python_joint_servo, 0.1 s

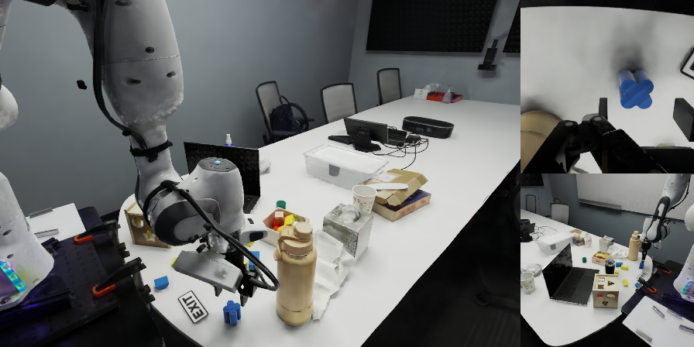R joints -44 37 2 -139 -36 177 -32, 360 -249 81, 1 -1 -100, -42 91 -1, 65. Camera 118 -656 629, 58 69 -44, 76 -64 -2
arm.servo_j([-0.769, 0.640, 0.042, -2.434, -0.626, 3.093, -0.565])
arm.gripper.move(0.065)

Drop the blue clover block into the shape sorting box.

arm.servo_j([-0.771, 0.644, 0.047, -2.429, -0.621, 3.085, -0.568])
arm.gripper.move(0.064)
